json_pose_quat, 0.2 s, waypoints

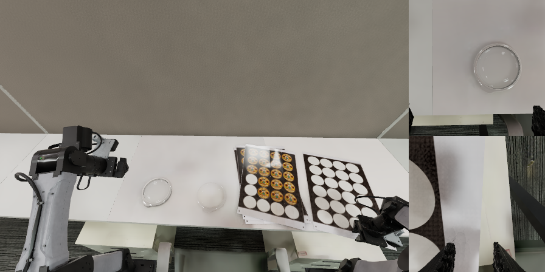R 154 -542 34, -2 1 -100, -98 21 2, 33. L 275 440 324, 48 -1 -88, -3 -100 0, 94. Camera -55 75 856, 69 5 -73, 4 -100 -2
{"right": {"position": [0.154, -0.542, 0.034], "rotation": [0.003, 0.627, -0.779, -0.008], "gripper": 0.033}, "left": {"position": [0.275, 0.440, 0.324], "rotation": [0.002, 0.969, -0.015, 0.247], "gripper": 0.094}}

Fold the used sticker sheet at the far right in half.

{"right": {"position": [0.155, -0.543, 0.026], "rotation": [0.002, 0.629, -0.778, -0.004], "gripper": 0.032}}
